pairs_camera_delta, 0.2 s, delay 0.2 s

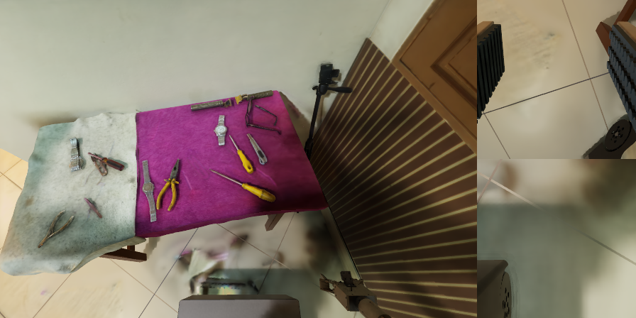R 338 420 737, 2 16 99, 100 -1 -2, 76. L -790 127 493, 0 49 87, 78 -55 31, 41. Base. Head 0 61. Camera 578, 0 -49 -87

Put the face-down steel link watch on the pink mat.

R: position x=+0 y=+0 z=+0 | L: position x=+0 y=+0 z=+0 rotation rx=+0.1 ry=+0.0 rz=+0.0 grip=-1 | base forward=+3 left=-8 turn_left=-2.3
